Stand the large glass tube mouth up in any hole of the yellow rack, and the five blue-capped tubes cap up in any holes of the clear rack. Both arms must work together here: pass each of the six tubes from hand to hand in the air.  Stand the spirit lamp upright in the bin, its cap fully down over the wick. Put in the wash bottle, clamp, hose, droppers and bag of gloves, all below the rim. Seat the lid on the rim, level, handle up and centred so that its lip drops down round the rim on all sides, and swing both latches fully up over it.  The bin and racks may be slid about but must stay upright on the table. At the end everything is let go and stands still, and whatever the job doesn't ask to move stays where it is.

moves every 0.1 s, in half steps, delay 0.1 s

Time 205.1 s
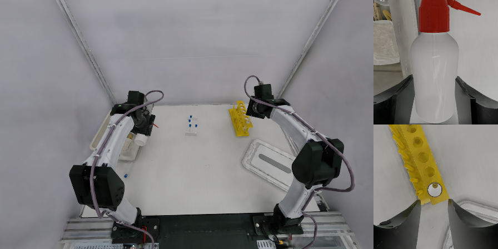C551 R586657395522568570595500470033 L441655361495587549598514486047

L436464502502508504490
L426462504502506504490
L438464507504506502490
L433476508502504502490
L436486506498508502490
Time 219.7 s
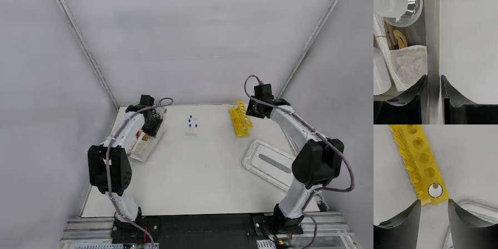C551 R585657395522568570595500470033 L452670368511591540592507460014

L563498449502536500490
L551498455502532500490
L557498447502532500490
L559498445502534500490
L549498453502530500490
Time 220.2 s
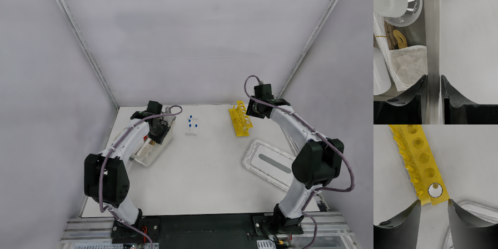C551 R585657395522568570595500470033 L461670359517591538585506448014

L553498447502532500490
L555498445502532500490
L547498453504528500490
L553496447502530500490
L555498445502530500490
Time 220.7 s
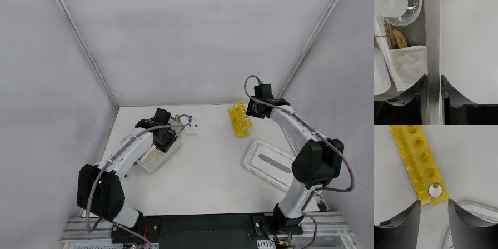C551 R585657395522568570595500470033 L471670346523591534575506434014

L544498456502526500490
L551498449502528500490
L553498445502528500490
L545500454502524500490
L551498449502526500490
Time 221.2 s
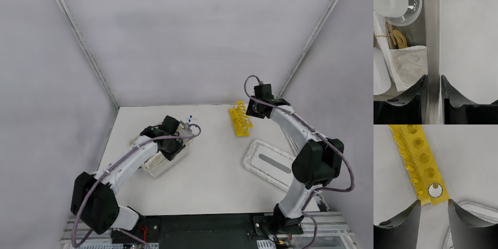C551 R585657395522568570595500470033 L480670336528591531564506423014

L551498447502524498490
L542500458502520500490
L549500453502522500490
L555500453502522500490
L544500464502518500490
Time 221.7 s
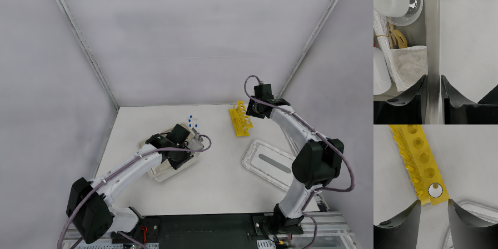C551 R585657395522568570595500470033 L488670327532591527553506415014

L550500459502520500490
L554500457502520500490
L542500468502516500490
L550500467502520498490
L547500475502518498490
